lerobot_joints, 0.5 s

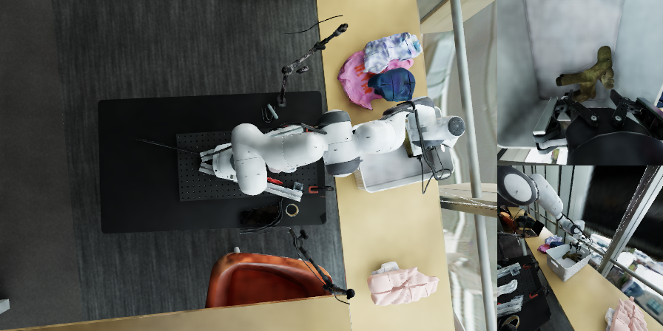R joints 10 49 0 -79 1 126 -6, 716 121 106, -3 2 -100, -26 96 2, 88. Camera -11 -52 2008, 1 2 -100, 100 1 1
{"j1.pos": 9.7, "j2.pos": 48.5, "j3.pos": -0.5, "j4.pos": -79.2, "j5.pos": 0.8, "j6.pos": 126.4, "j7.pos": -6.4, "grip.pos": 100}

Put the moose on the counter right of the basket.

{"j1.pos": 8.8, "j2.pos": 51.2, "j3.pos": 0.6, "j4.pos": -75.3, "j5.pos": -1.5, "j6.pos": 126.8, "j7.pos": -4.6, "grip.pos": 100}
